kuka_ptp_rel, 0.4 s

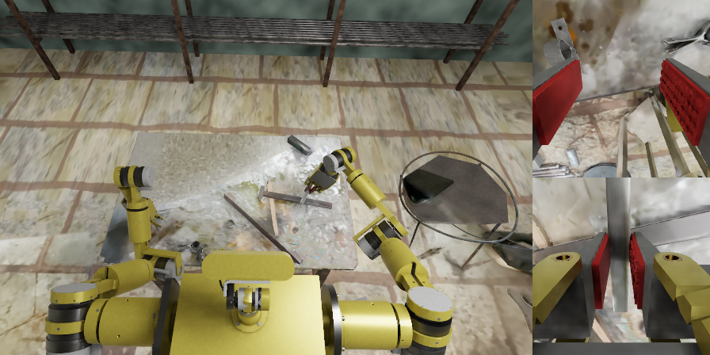R joints -40 88 -135 54 42 -76 -123, 644 -232 109, 16 28 -95, -39 -87 -32, 14. L joints -119 -106 94 -108 17 138 14, 418 413 178, 0 0 -100, -23 -97 0, 56. Camera -143 -24 1363, 56 -1 -83, 1 -100 2

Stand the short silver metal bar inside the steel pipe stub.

R: PTP_REL {A1 1.81, A2 4.89, A3 -11.50, A4 11.33, A5 -4.59, A6 10.14, A7 -1.97}
R: GRIP(8.8)
L: GRIP(57.1)
